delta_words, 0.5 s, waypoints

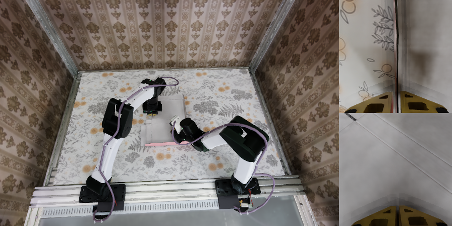R 34 920 448, -54 65 54, 70 0 71, 0. L -86 917 550, -6 100 2, 100 6 7, 1. Camera 935, 1 86 52, 100 -1 0

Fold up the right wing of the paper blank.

R right 11 down 20 near 11 tipnear 4 tipright 4 L right 1 up 25 near 16 tipaway 1 tipleft 1 close 1
